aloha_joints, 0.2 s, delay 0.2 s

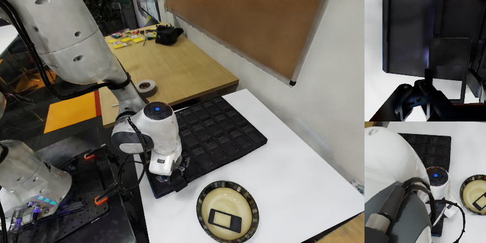R joints -19 27 -3 -146 8 172 59, 396 -173 67, -1 0 -100, 100 1 -1, 51. Camera 304 -496 696, 31 63 -71, 85 -52 -10
[-0.325, 0.467, -0.060, -2.544, 0.133, 3.007, 1.034, 0.59]

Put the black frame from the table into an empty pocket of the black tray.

[-0.307, 0.462, -0.018, -2.549, -0.016, 3.014, 1.335, 0.40]
